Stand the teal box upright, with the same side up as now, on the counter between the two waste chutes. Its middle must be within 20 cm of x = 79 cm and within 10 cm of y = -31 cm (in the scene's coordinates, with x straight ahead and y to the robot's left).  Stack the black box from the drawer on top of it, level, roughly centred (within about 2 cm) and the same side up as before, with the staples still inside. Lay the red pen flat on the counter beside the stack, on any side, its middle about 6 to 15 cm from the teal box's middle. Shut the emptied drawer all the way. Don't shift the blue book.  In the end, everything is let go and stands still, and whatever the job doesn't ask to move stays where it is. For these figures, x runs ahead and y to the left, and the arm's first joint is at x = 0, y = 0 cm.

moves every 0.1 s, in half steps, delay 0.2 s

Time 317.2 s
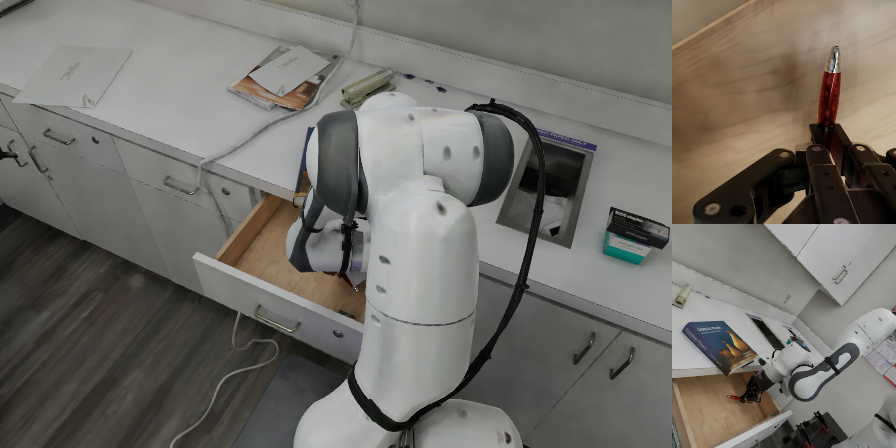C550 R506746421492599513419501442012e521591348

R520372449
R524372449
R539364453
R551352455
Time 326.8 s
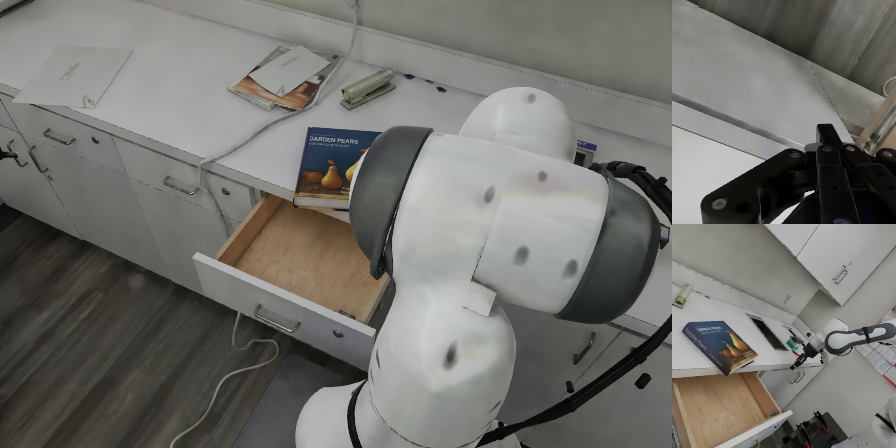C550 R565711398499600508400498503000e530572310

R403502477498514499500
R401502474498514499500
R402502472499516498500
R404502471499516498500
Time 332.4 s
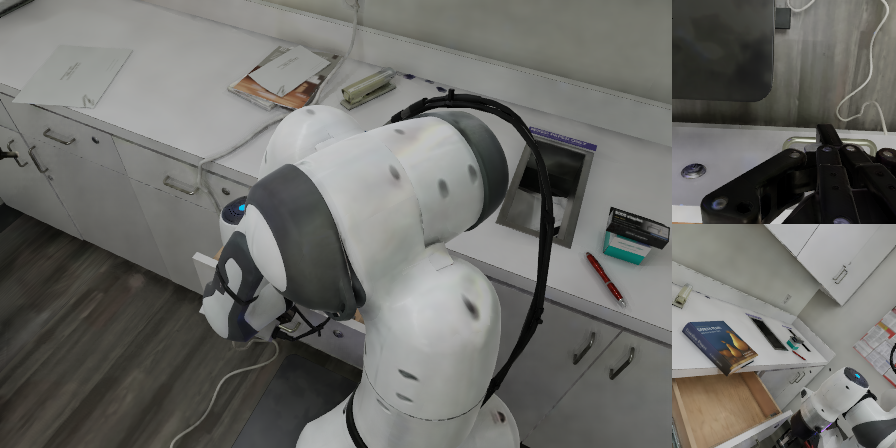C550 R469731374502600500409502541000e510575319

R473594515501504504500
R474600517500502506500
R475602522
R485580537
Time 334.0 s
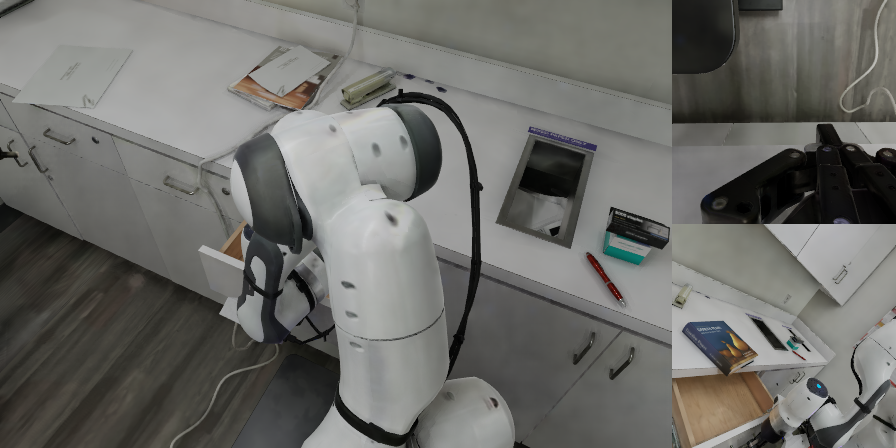C550 R472753387501600502411500546000e502590343

R546504618520532510500
R540504604518528510500
R538504603518528510500
R538504603520530510500
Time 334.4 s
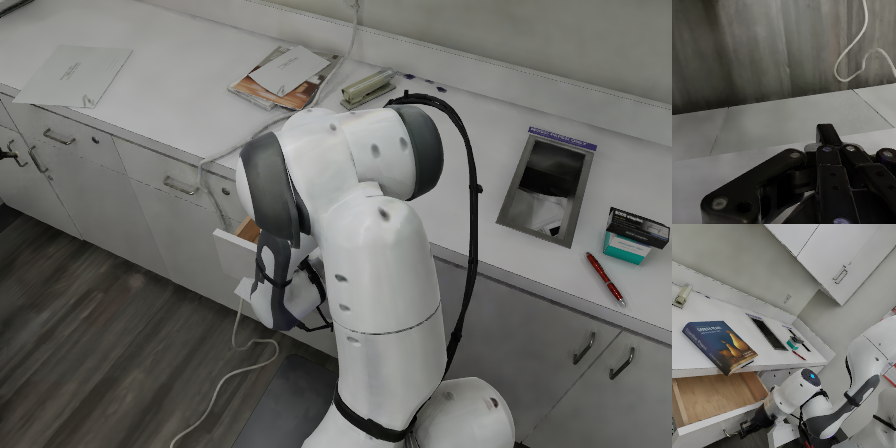C550 R478753400499600509418494556000e503593346

R535504598518528510500
R539504606520528508500
R542502611520528508500
R536502596519524508500
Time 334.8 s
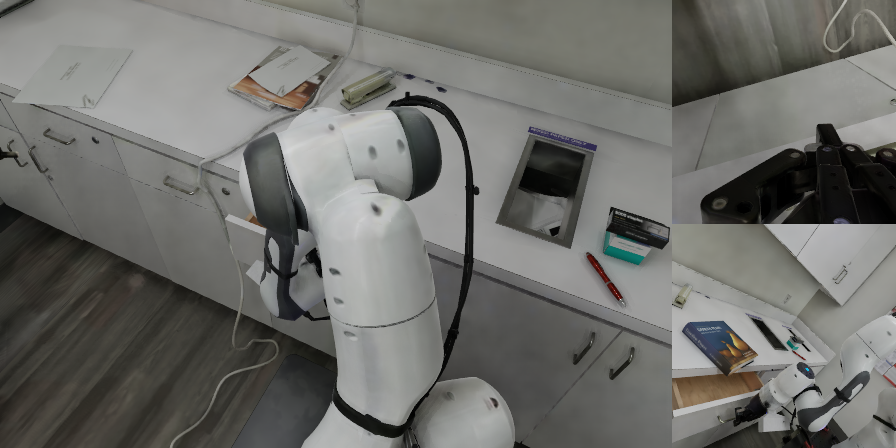C550 R484754413498598517426487566000e503596349

R535502592513516506500
R533502585509510505500
R529502578507506504500
R526502573505504504500
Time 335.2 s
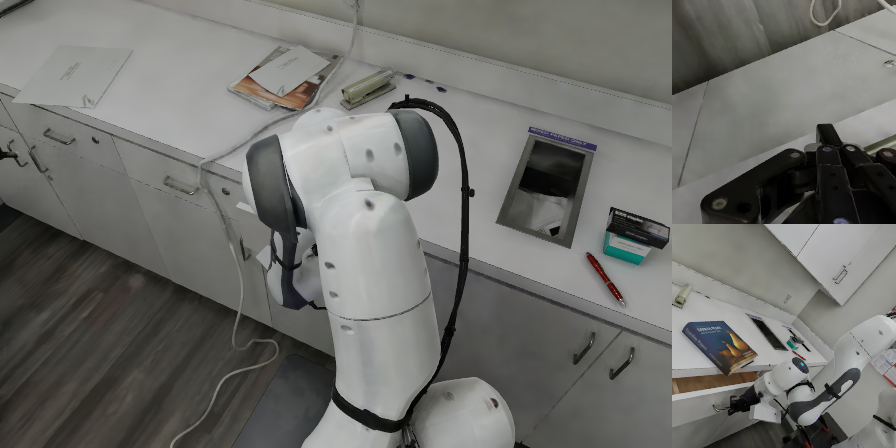C550 R489754423498597523433482572000e503599352

R523502563
R519502556
R515502548
R511502541
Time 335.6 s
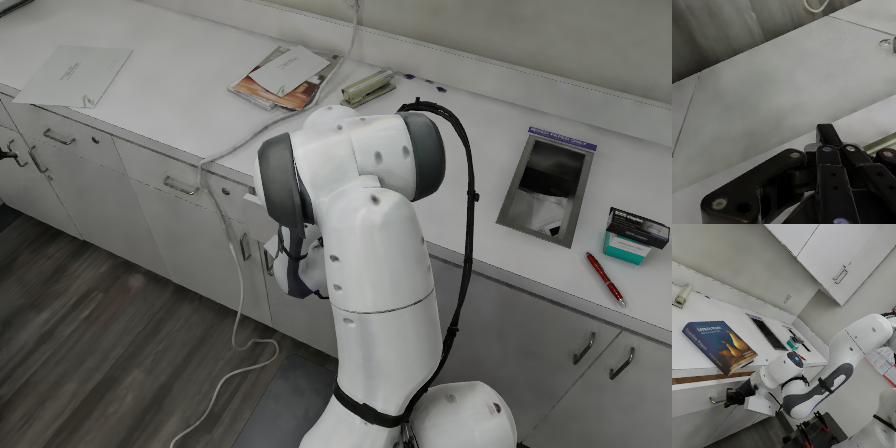C550 R492754430499597525435480573000e506601355

R509502538
R509502538
R511502541
R511502541
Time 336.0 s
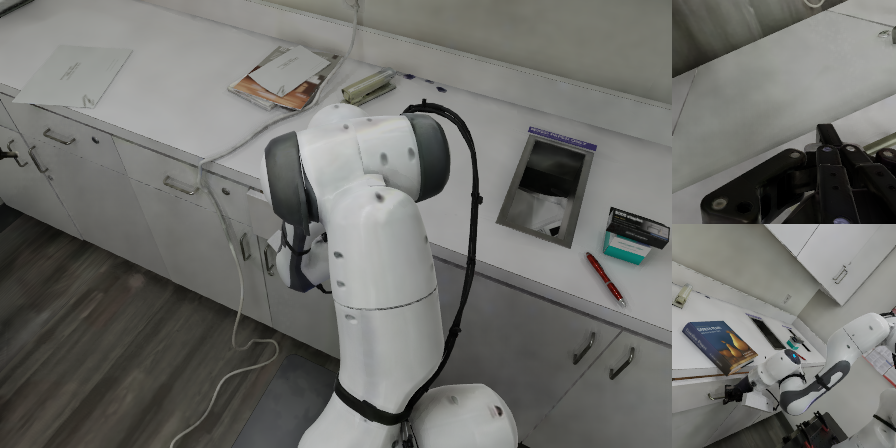C550 R493754433499597525435480573000e508602356

R508502536
R505502531
R503502526
R501502523
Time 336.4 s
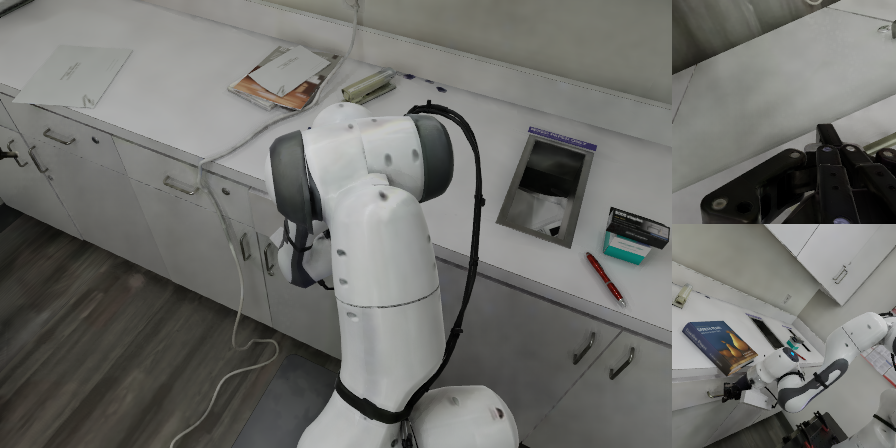C550 R495754435499597525435480573000e509602357

R501502523
R502500521
R503500518
R504498516
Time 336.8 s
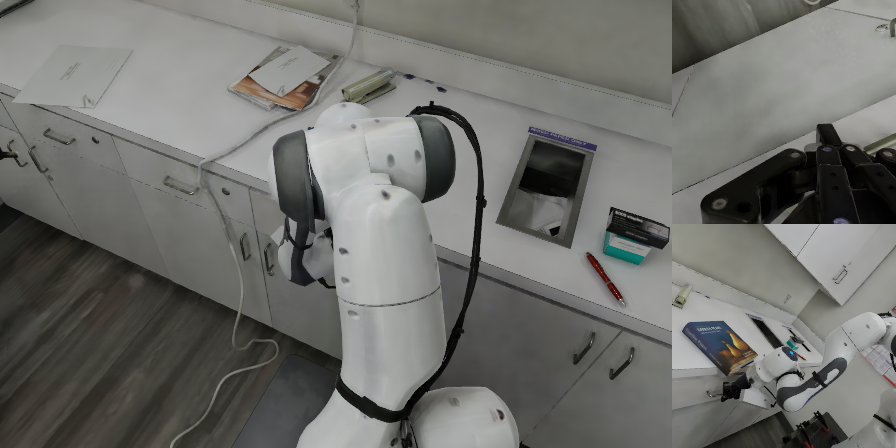C550 R495754436498597525435480573000e509603357

R504496516
R504496514
R504496514
R504494514
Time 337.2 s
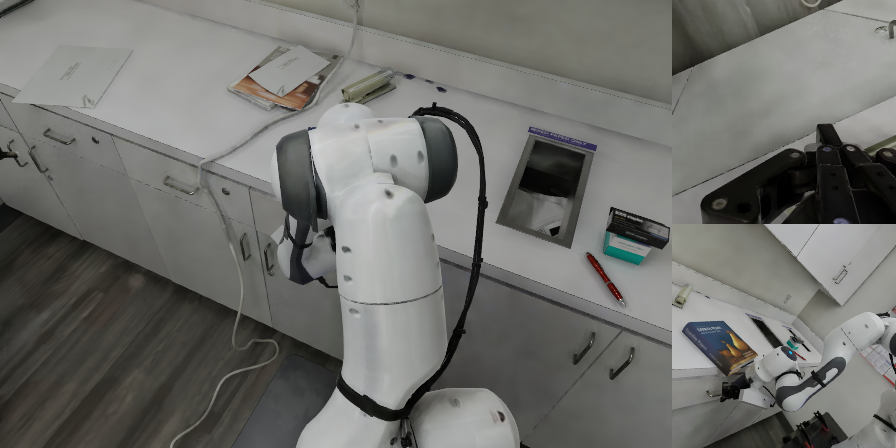C550 R494755437497597525435480573000e510603358

R504494514
R504494514
R504494514
R504494514
R495484488504502501540
R484472462504502501540
R484470462504500501540
R475448436504500501540
R472432408502500499540
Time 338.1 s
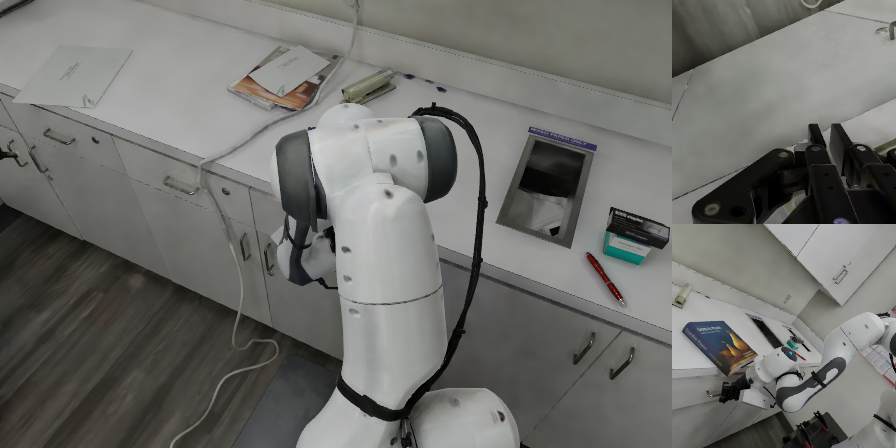C550 R494755436497597525435479573017e510603357

R471412389501500498540
R471398376500502500540
R479416397500504500540
R493442420499504502531
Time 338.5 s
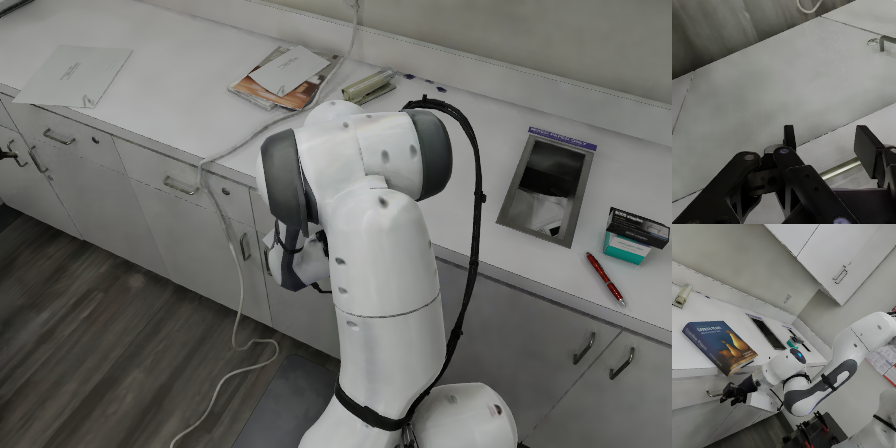C550 R490748430497596526434478572053e507597352

R502468440498504501521
R506486452498506499513
R506492460
R503494463
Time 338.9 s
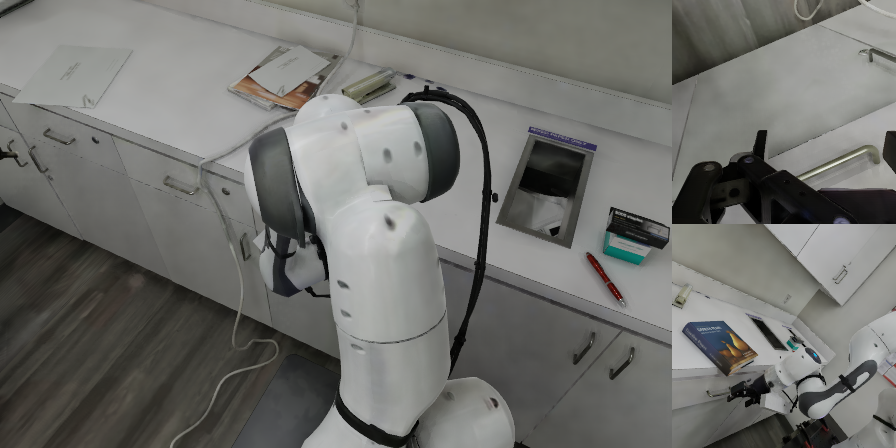C550 R487740423496596527434477571086e506589343

R497492468
R496490478
R497492489
R501496498
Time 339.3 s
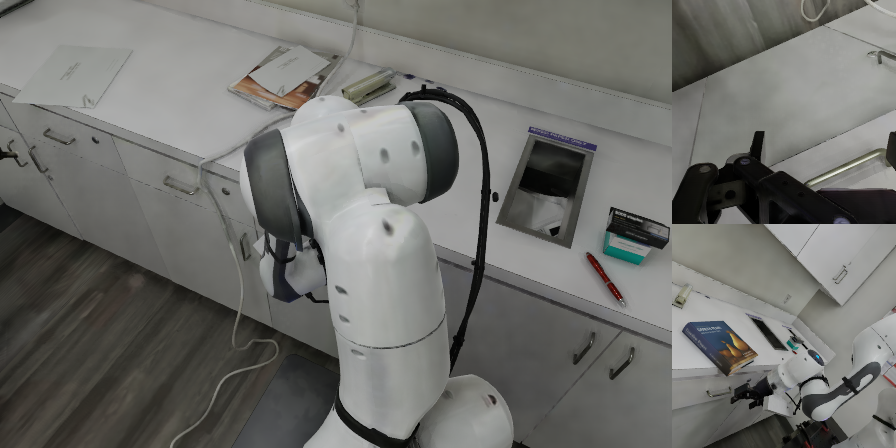C550 R488740419498597526435479573088e505588342

hold
R501502504
R499504504
R499504504
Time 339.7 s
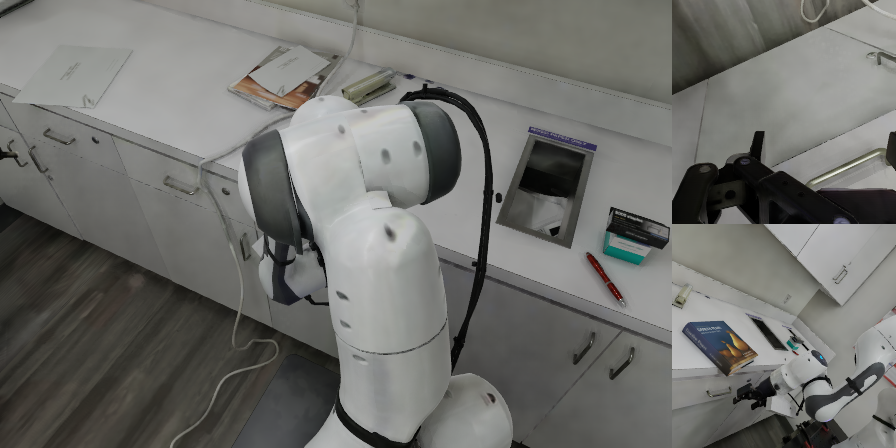C550 R488738418497596526435478573088e505587340

R499504504
R499504504
R499504504
R499504504
R499504504
R499504504
R499504504
R499504504
R499504504
R499504504
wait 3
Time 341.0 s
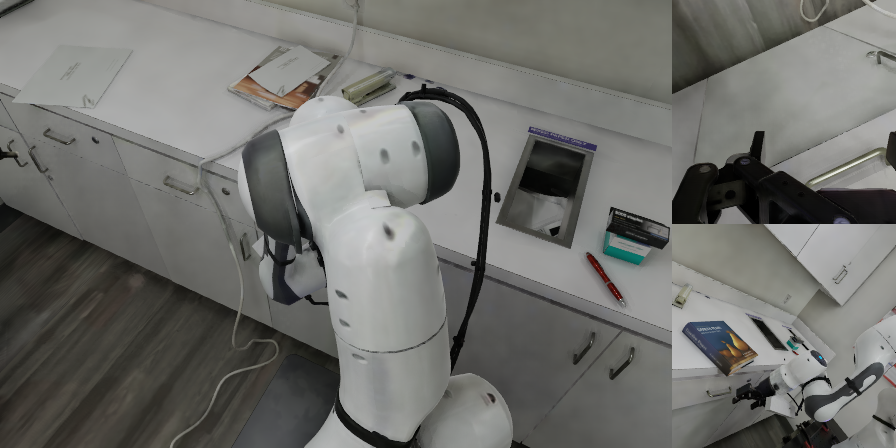C550 R488739418497596527435478573088e505587340

hold
hold
hold
hold
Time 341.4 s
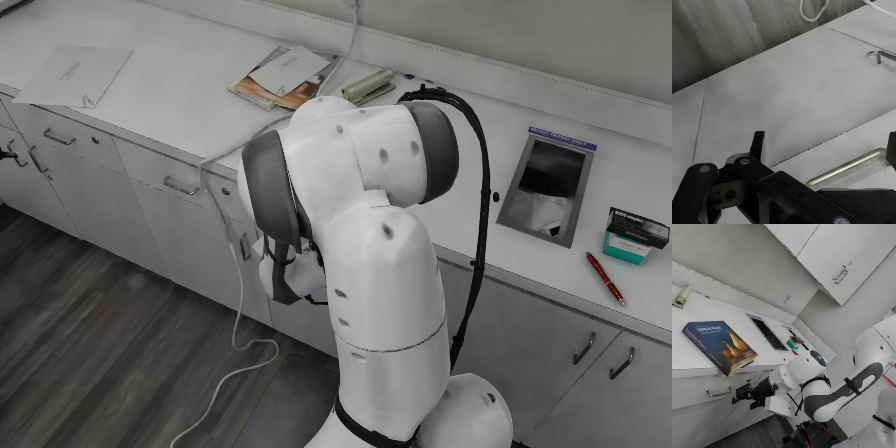C550 R488739419498596527435478573088e505587341

done
